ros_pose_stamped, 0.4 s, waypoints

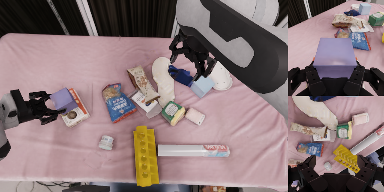R 475 -105 305, -24 20 -95, -66 -75 1, 85. L 394 359 116, 51 -67 -54, -79 -61 1, 61. Camera 164 4 845, 36 2 -93, 7 -100 1
right_pose: {position: {x: 0.4747, y: -0.1049, z: 0.3046}, orientation: {x: -0.925, y: 0.346, z: 0.148, w: 0.052}}
right_gripper: {position: 0.0849}
left_pose: {position: {x: 0.3942, y: 0.3586, z: 0.1163}, orientation: {x: 0.789, y: -0.388, z: 0.426, w: 0.215}}
left_gripper: {position: 0.0610}

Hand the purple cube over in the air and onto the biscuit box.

right_gripper: {position: 0.0850}
left_pose: {position: {x: 0.3945, y: 0.3563, z: 0.0970}, orientation: {x: 0.781, y: -0.386, z: 0.438, w: 0.221}}
left_gripper: {position: 0.0210}
